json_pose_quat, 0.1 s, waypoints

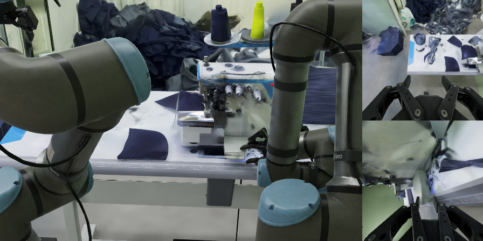R 422 -265 39, 49 72 -50, -28 -42 -87, 42. L 375 367 410, 48 -2 -88, -1 -100 1, 87. Camera -727 -128 801, 87 5 -49, 6 -100 0
{"right": {"position": [0.422, -0.265, 0.039], "rotation": [0.477, -0.828, 0.254, -0.148], "gripper": 0.042}, "left": {"position": [0.375, 0.367, 0.410], "rotation": [0.008, 0.969, -0.002, 0.247], "gripper": 0.087}}

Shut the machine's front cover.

{"right": {"position": [0.423, -0.264, 0.043], "rotation": [0.477, -0.829, 0.253, -0.148]}}
